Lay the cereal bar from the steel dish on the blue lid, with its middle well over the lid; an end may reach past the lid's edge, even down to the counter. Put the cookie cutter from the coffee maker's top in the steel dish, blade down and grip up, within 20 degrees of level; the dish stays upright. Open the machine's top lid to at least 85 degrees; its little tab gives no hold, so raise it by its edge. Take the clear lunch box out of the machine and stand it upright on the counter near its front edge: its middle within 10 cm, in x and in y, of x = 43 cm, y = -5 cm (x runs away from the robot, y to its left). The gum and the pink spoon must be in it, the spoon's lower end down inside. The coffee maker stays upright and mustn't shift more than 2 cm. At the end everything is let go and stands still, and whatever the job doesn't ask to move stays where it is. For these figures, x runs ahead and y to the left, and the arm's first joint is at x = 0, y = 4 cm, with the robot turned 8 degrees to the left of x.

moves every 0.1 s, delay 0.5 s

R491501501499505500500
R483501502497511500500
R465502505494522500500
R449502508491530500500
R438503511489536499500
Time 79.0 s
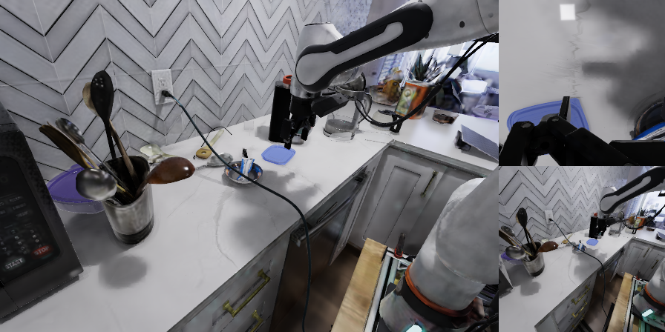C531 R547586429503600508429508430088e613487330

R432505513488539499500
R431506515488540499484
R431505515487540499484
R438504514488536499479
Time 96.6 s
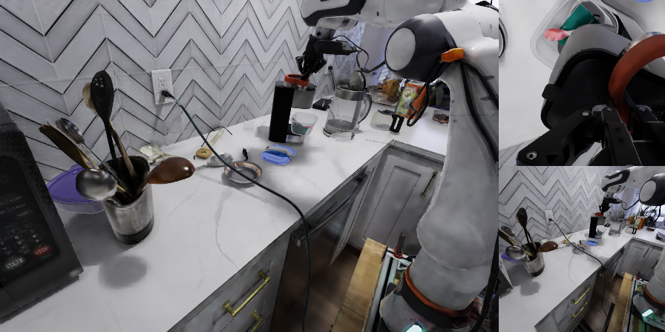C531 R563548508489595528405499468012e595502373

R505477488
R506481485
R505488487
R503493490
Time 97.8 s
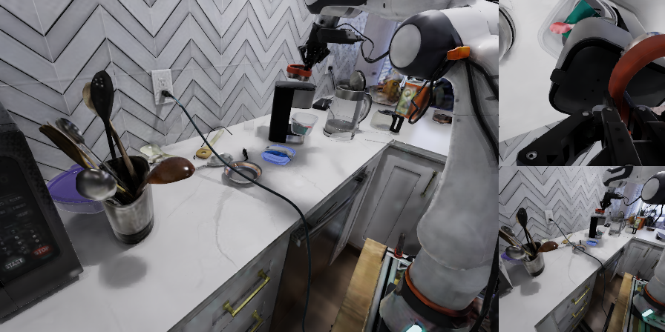C531 R564538507490595531405500470012e596501371

hold
hold
hold
R495502494
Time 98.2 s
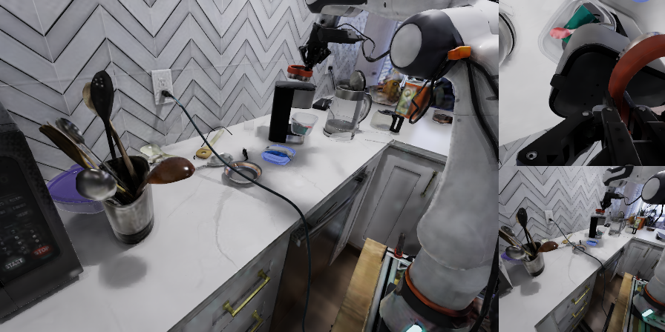C531 R564539505490595529405500470012e596501371

R490505487
R479511471501501500490
R471516457501502500490
R462522444501503501490
R458528435501503502490
R458534430501503502490
R460538429501503502490
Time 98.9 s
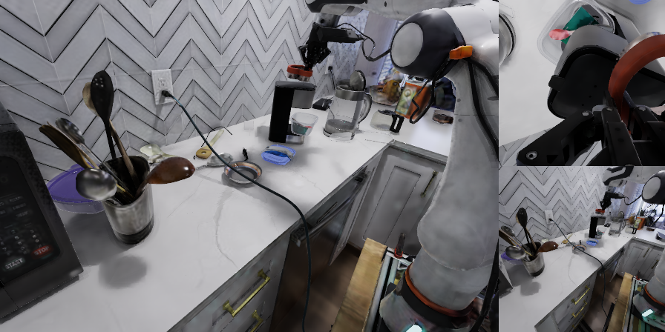C531 R563539504491595528405500470012e596500369

R463542431502503502490
R465545433502502502490
R466548436502502502490
R467550438502503502490
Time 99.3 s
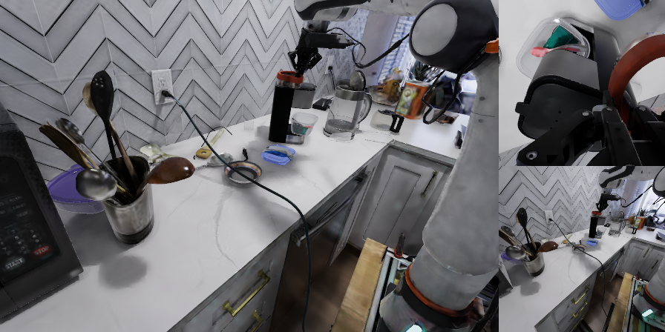C531 R552544491493596528404501473012e596495359

R468552440502503502490
R469553442502503502490
R469553444502503502490
R469552445502503502490
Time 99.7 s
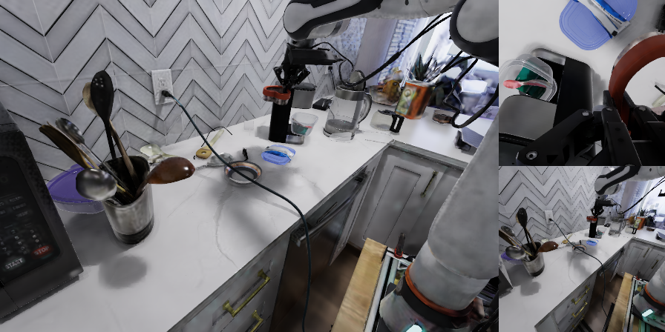C531 R539555473494596528403501475012e600491348

R471553449502502502490
R473555452502502502490
R479554461502501502490
R484553470502501502490
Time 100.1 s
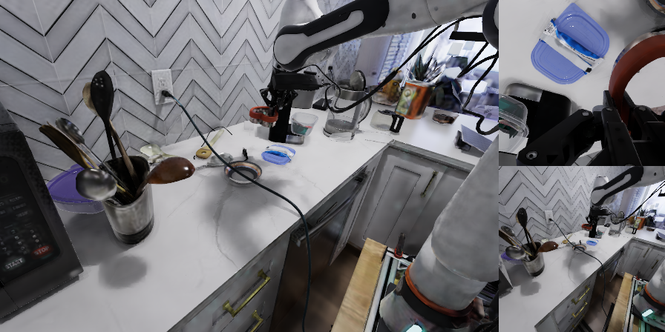C531 R529571456495596528402501479012e601489342

R488545480
R490539486
R490531489
R490525490
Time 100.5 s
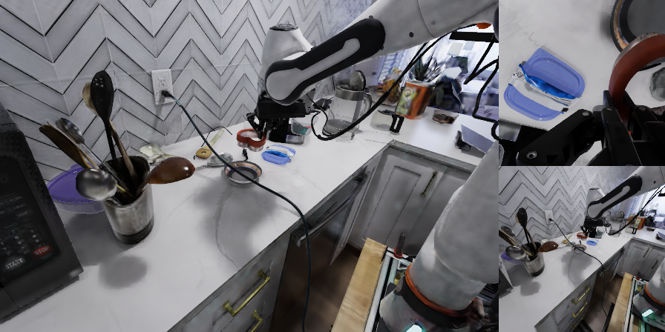C531 R520587442496596529402502481012e600489340

R490520491
R491517492
R492513494501500503525
R493510495500500503525
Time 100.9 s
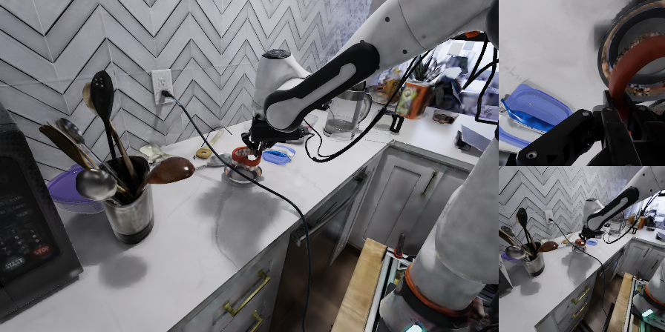C531 R517599435496595530402502482012e598489341

R494507496500500502524
R495506496500500502515
R495505496500500502507
R495505496
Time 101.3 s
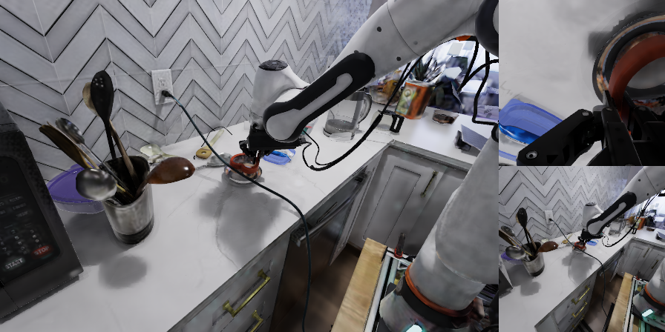C531 R516605433496595530402502482012e596490342

R495505496
R496505497
R497504498
R499502500
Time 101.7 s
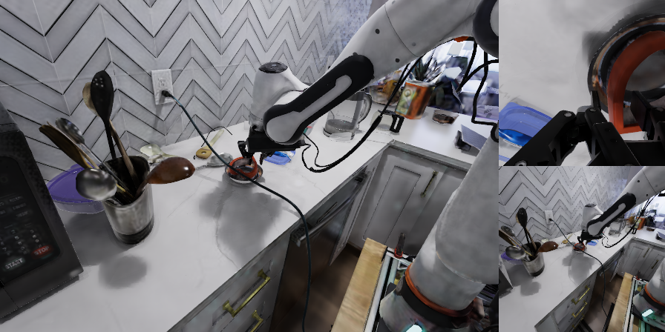C531 R515606433496595530402502482036e596490343

hold
hold
hold
R501491500
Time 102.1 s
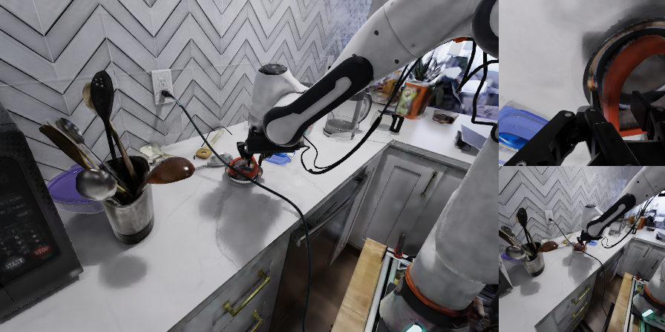C531 R514607432495595530402501482037e595490343

R501483498
R504466499499502501500
R508449500498503502500
R520440514497503501500
R530437526497503501500
R539440538497503501500
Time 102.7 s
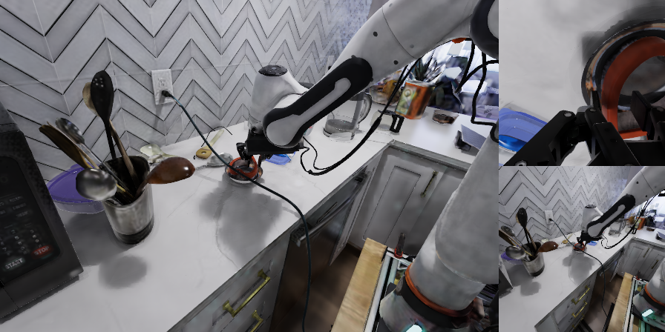C531 R514608432494595530402500482037e595490343

R542446544496503501500
R541450546495502501500
R539451546495502501500
R537452546495502501500
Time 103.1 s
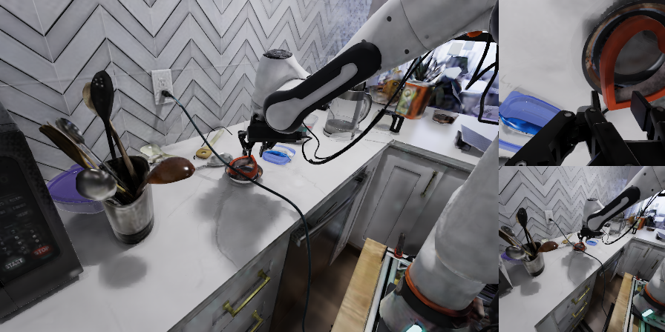C531 R515596434493595530401497486037e599489339

R535453547495502501500
R534456550495501501500
R533460553495501501500
R533464556494501501511
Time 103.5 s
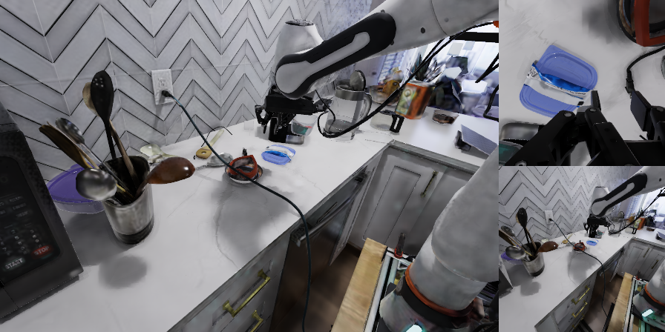C531 R526582447492595529401494491037e604488337

R532467559494501501511
R532469561495501501519
R531471564495501501512
R531473565495501502522
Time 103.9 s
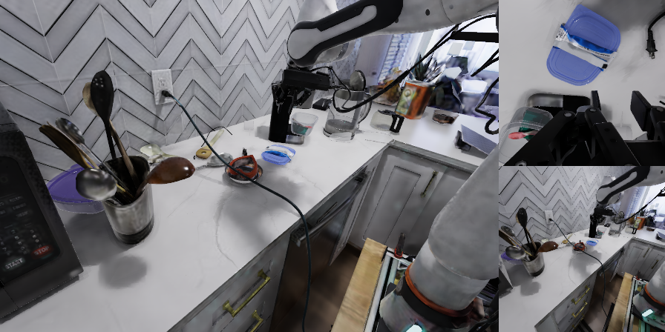C531 R540566462491596527400491497037e605488340

R531473566495501502513
R527477564495501501521
R523481563496500501514
R510494556497499500507
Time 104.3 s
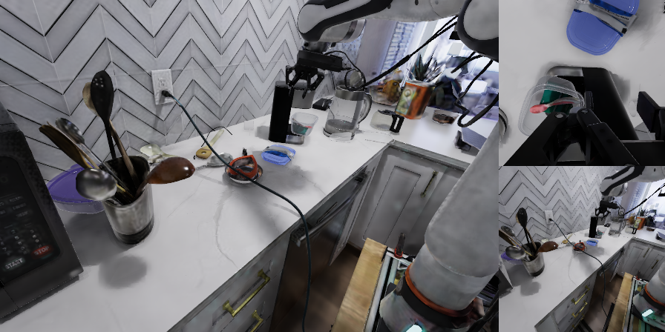C531 R551557476490596525401489501048e602490347

R499505549498497499500
R491510537498497498500
R488510527498496498500
R489504516499496499500
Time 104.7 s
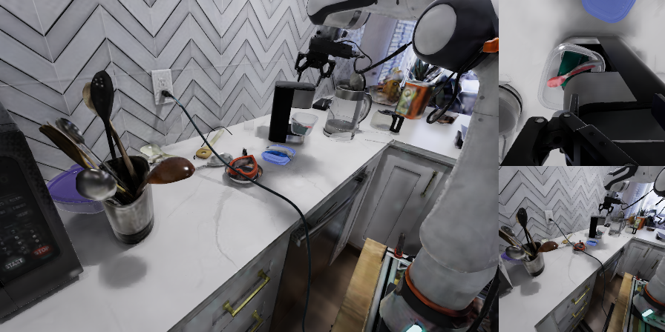C531 R564548496488597522401486508077e598496363

R492498508499496500500
R495494502499497500500
R496492499499497500500
R496493498499497500500
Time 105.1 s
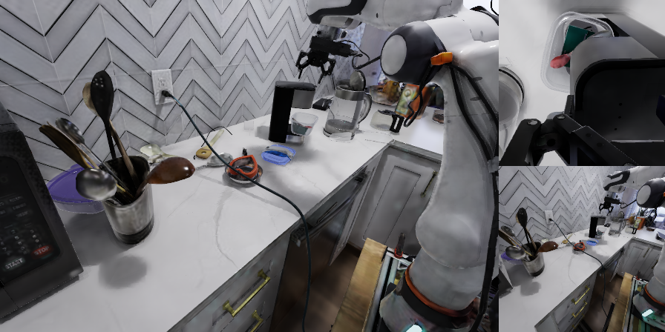C531 R567550509488597521402485510081e595505377

R496495497498497500500
R497497499499497500500
hold
hold
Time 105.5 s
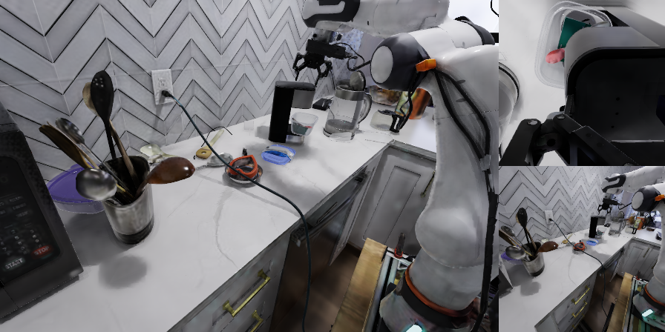C531 R565552512488597521401486509081e594509381

hold
hold
hold
hold
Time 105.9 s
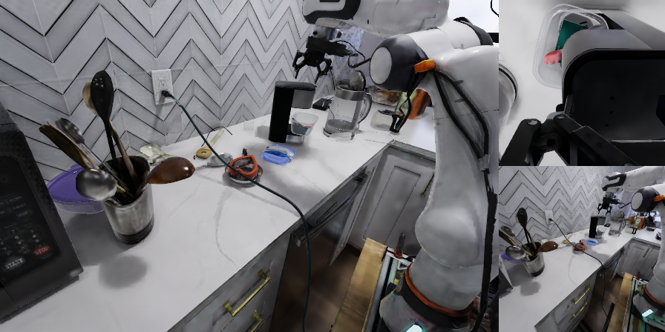C531 R565550511487597520401486507081e594510382

R500499498
R500499498
R500500498
R500500498
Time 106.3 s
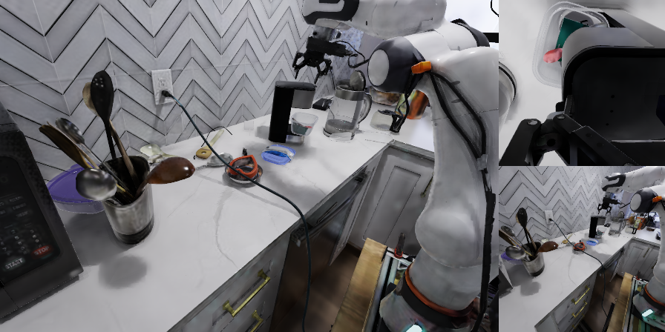C531 R565551512487597520401486506081e594510383

R499505498499500500500
R499510498498500500500
R500513498
R500516499
R500517500
R500516500
R500512502
R499508502
R497505502
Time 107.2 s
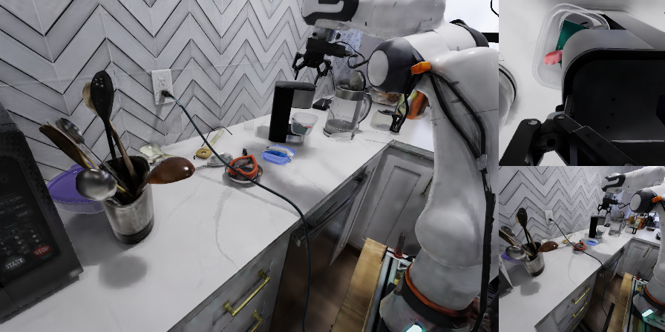C531 R565552512487597519401486506081e594511383

R494505502
R492505502
R490506501
R492506502
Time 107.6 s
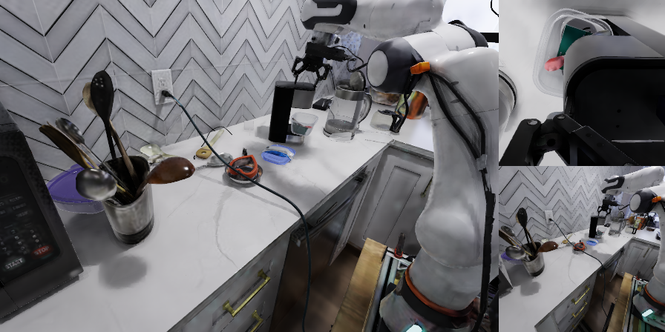C531 R565555511488598517401487507081e593511383

R493506502
R493506502
R493506502
R493506502
R493506502
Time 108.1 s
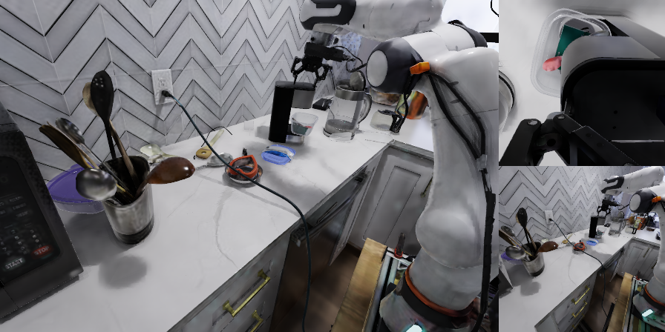C531 R564556511488598517401487506081e593511382

R493505502
R493505502
R493505502
R493505502
R493505502
R493505502
R493505502
R493505501504501500500
R493505501508501500500
R492505500510502500500
R492505495511502500500
R491505491511502501500
R491506489511502501500
R491506487510502501500
R492506486510502500500
R492506486510502500500
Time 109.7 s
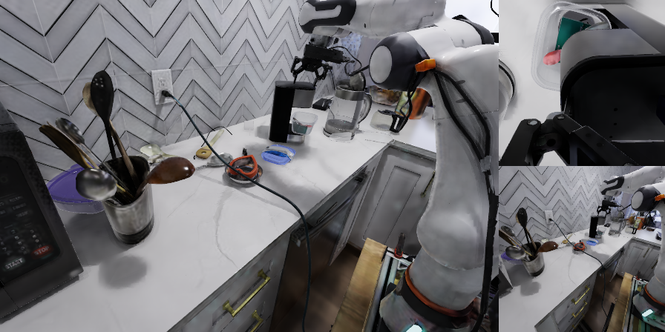C531 R564555513489597523401487506081e593509380

R491506485510502500500
R491506485510502501500
R491506484510502501500
R492505484508503505500
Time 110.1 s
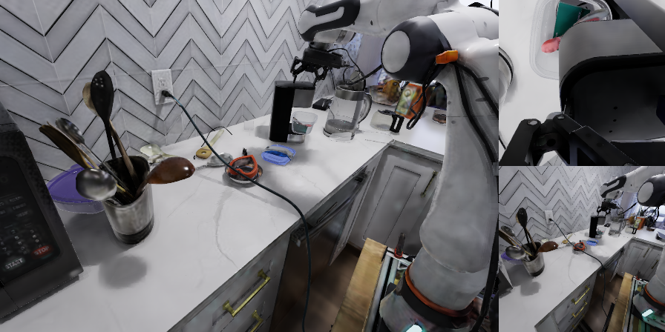C531 R564555515490592537401487506081e594502372

R492503484507504509500
R492503485506504512500
R492502485506505514500
R491500485503504516500
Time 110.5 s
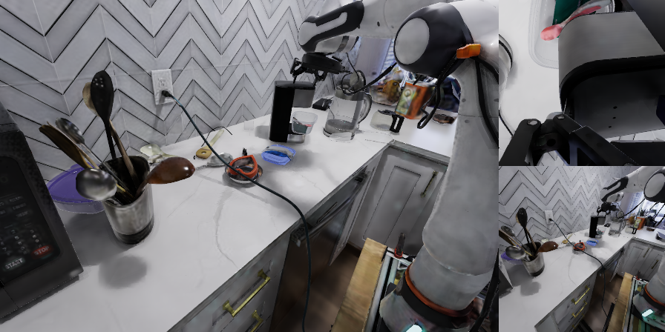C531 R564554515492587549401487506081e595498366

R490500485501503517500
R490500485500501517500
R489500486500499517500
R489499487500499516500
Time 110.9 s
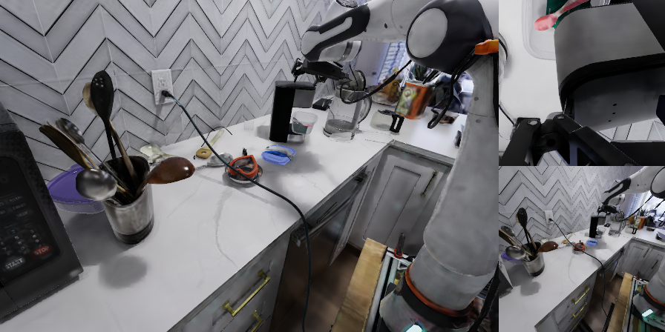C531 R565553515488581558402480508081e597496362

R489499488500498516500
R488499488500498516500
R488499488500498516500
R488499488500498515500
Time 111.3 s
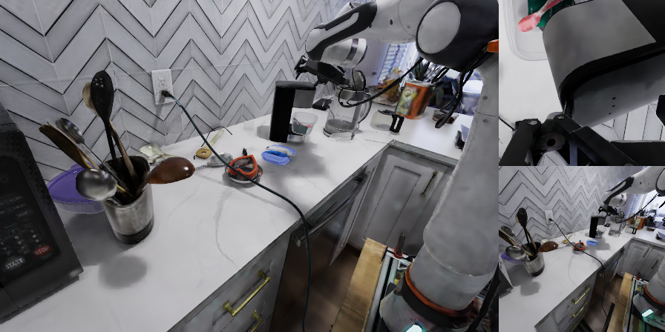C531 R565552515479576562407464511081e599494359

R488499489500498515500
R488499489501498515500
R488498489501498516500
R488500489500497511500
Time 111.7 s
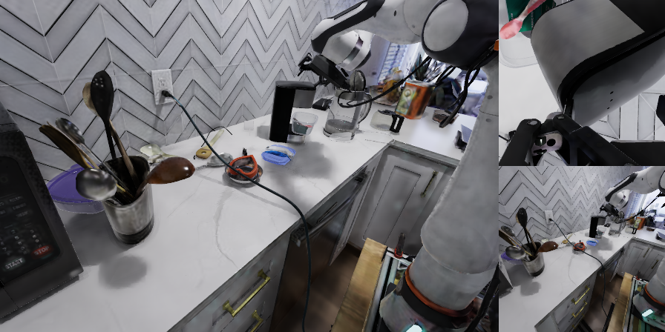C531 R566550514467570564415449512081e600494358

R487502489499497506500
R487503489499496503500
R486503489499496502500
R486503489499496501500
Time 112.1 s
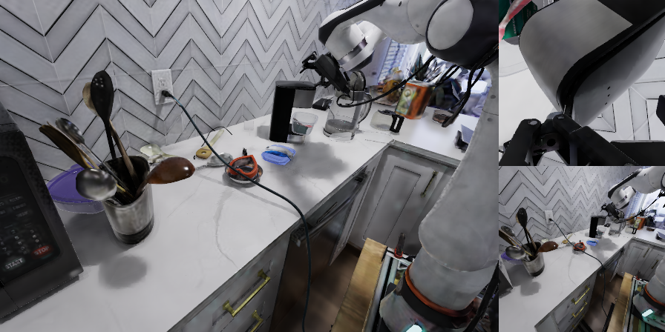C531 R566548514457562566424436511081e601493357

R486503489498496501500
R488504490498497501500
R492504492498497501500
R496504495
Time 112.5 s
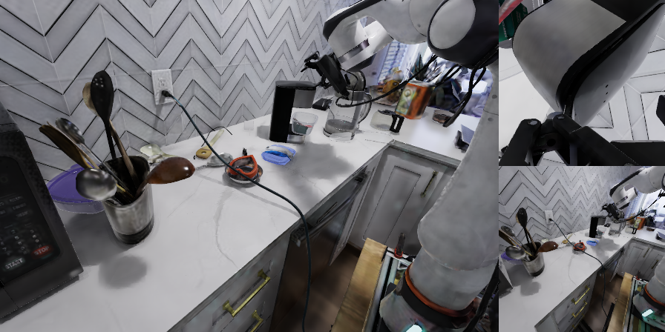C531 R567548514454559567428431511081e602493357

hold
R507497501
R507497501
R507498502
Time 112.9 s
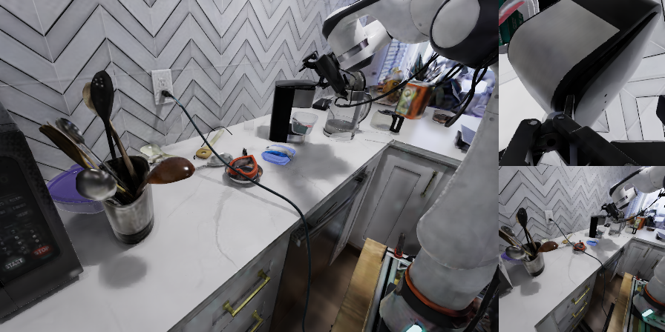C531 R564547513452558566429431510081e602493356

R507498502
R506499502
R504499502
R502499502
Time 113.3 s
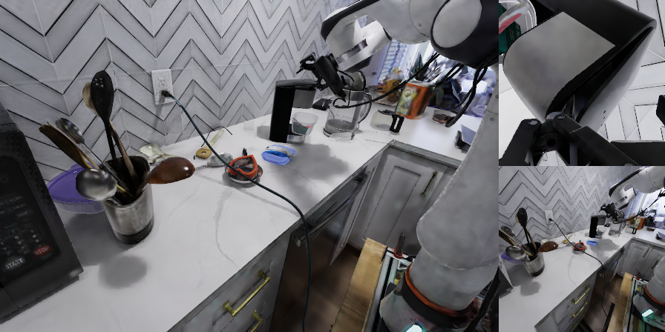C531 R561549511450559564429430509081e602493356

R502500502
R502500502
R504500500
R507500499
